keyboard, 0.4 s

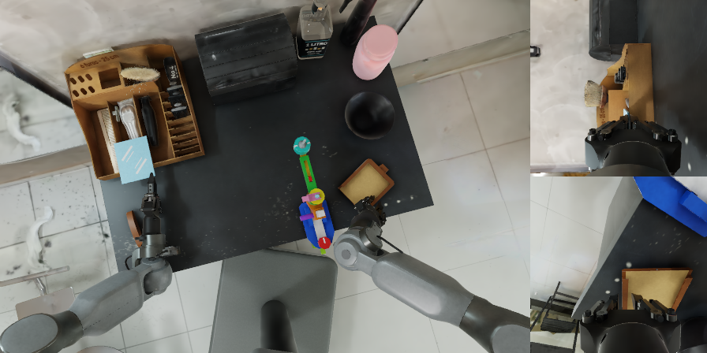R 338 1125 62, 42 81 41, -70 0 72, 26. L -323 1092 133, -5 7 100, 1 100 -7, 4. Camera 1150, 1 99 12, 100 -1 0

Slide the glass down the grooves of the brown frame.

R> a7 r18 s5 k1 j1 x1 L> r23 s1 x4
